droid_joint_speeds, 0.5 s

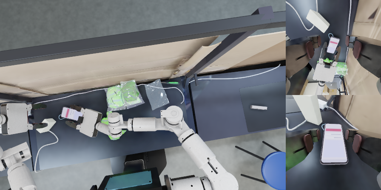R joints -27 114 -3 -56 37 32 31, 452 377 43, 36 74 -57, 90 -43 2, 101. L joints -137 -57 103 -106 -69 133 -126, 466 493 184, -1 -21 -98, 99 -12 2, 102. Camera 398 -116 1446, 7 -2 -100, -17 -99 0

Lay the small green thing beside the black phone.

[0.00, -0.12, 0.08, -0.27, -0.10, 0.16, 0.07, 0.00, 0.00, 0.00, 0.00, 0.00, 0.00, 0.00, 0.00, 0.01]
